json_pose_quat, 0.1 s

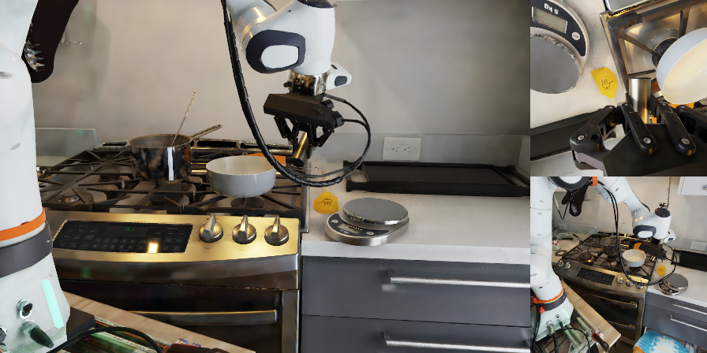R 609 -179 162, 35 19 -92, -10 98 16, 32. Camera -318 -554 414, 85 43 -30, 45 -89 -1
{"arm": {"position": [0.609, -0.179, 0.162], "rotation": [0.182, -0.036, 0.978, 0.090], "gripper": 0.032}}

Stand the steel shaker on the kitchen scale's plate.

{"arm": {"position": [0.608, -0.215, 0.167], "rotation": [0.286, -0.073, 0.949, 0.107], "gripper": 0.000}}
